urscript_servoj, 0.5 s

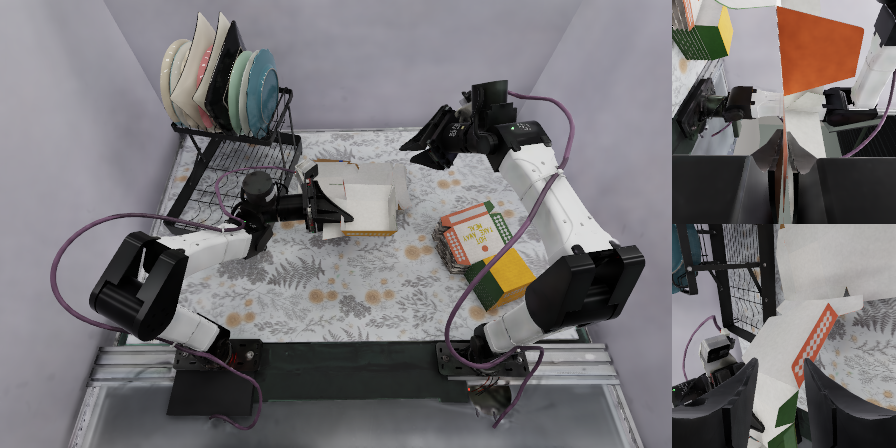R joints 10 89 88 -40 -26 49, 386 -135 290, 59 55 -59, -16 -64 -75, 35. L joints -27 86 38 46 57 -90, 240 4 248, 12 -99 -1, 2 -1 100, 2. Camera -140 6 849, 52 3 -86, 2 -100 -2
servoj([0.1744, 1.5574, 1.5339, -0.6954, -0.4594, 0.8531]) # right
rq_move(159) # right
servoj([-0.4714, 1.5065, 0.6690, 0.8060, 0.9966, -1.5750]) # left
rq_move(250) # left

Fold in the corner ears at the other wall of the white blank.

servoj([0.3387, 1.8404, 1.9169, -1.1600, -0.1277, 0.6266]) # right
rq_move(156) # right
servoj([-0.5228, 1.5265, 0.6044, 0.8951, 0.9571, -1.5774]) # left
rq_move(255) # left
